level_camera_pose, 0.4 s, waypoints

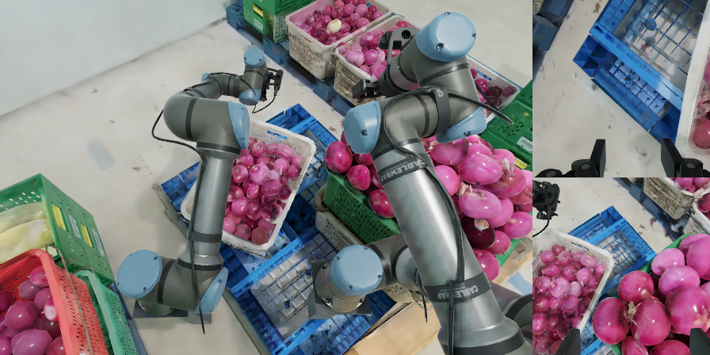R 275 580 564, 0 89 46, 100 0 0, 88. L -11 1030 1040, 14 93 34, -21 37 -90, 50. Camera 1496, -1 87 50, 100 1 0
R569645391500589546600500500088 L497758510514593534479537410050

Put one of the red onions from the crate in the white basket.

L456714505513592536517534407050
